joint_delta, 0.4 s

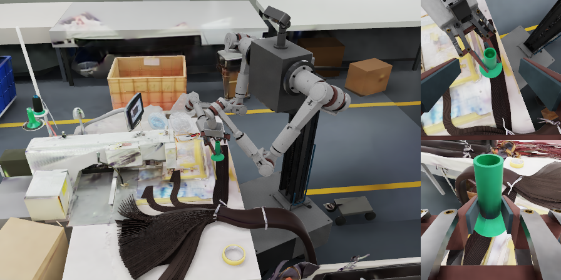R joints 104 -98 -90 -96 52 102 -73, 390 13 160, -1 85 -53, 100 1 0, 30. L joints -119 -99 127 -110 -57 122 52, 407 36 244, -35 -46 -82, -79 61 -1, 78. Torso joints 644. Base. Camera 1100 1370 1277, -37 -74 -56, -90 44 0

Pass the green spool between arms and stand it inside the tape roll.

R500500500500500500500470 L508501505500508495503499 B500500500
